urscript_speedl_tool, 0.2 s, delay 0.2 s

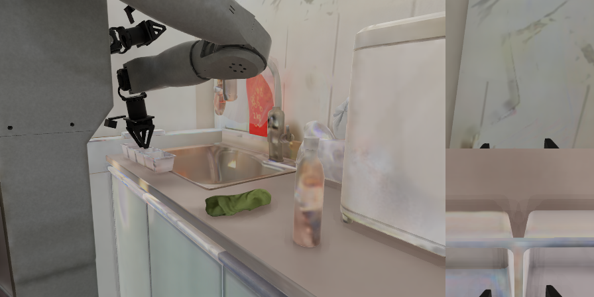R -258 169 992, 11 99 8, -59 0 81, 29. L -224 -219 1189, 68 -30 67, 65 -16 -74, 30. Camera 1002, 0 18 98, 100 0 0

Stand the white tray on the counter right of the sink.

speedl(in_tool([0.003, 0.000, 0.008, 0.00, 0.00, -0.02]), a=5) # right
rq_move(255) # right
speedl(in_tool([0.000, 0.000, 0.000, 0.00, 0.00, 0.00]), a=5) # left
rq_move(171) # left
